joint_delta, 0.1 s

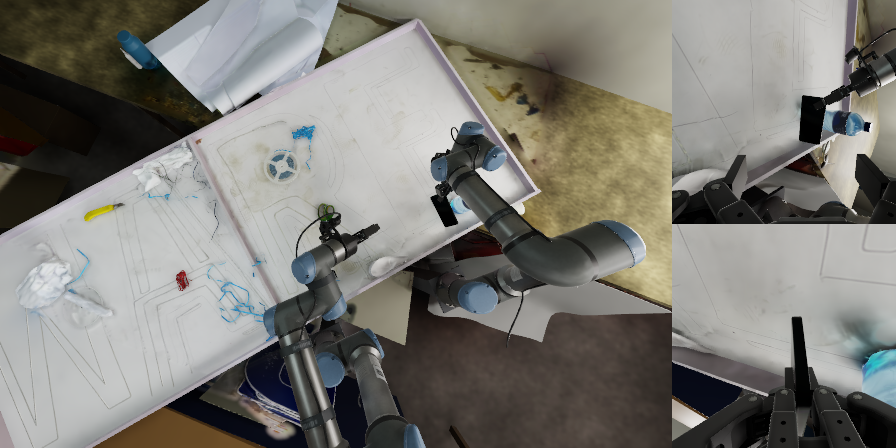R joints -95 -109 -102 -96 105 -18, 393 -406 96, -55 30 -77, 1 -93 -37, 11. L joints -90 -77 -122 -64 40 -10, 390 -32 290, 8 -77 -64, 7 -64 77, 87. Camera 376 98 1149, 10 -4 -99, -41 -91 -1

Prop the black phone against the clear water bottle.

R500495498505491505489 L505504504489500507501
